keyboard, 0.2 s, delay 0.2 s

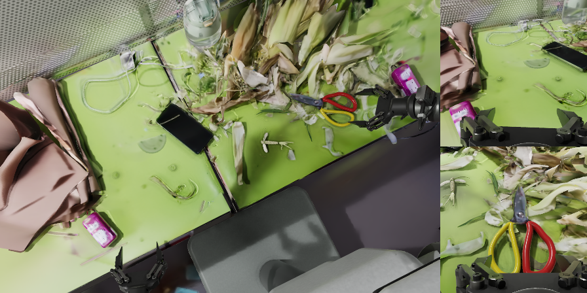R 391 1192 367, -68 71 19, 27 0 96, 89. L -207 1096 -29, -13 57 81, 99 2 14, 89. Camera 1230, 0 98 21, 100 0 0

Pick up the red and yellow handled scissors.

R> x3
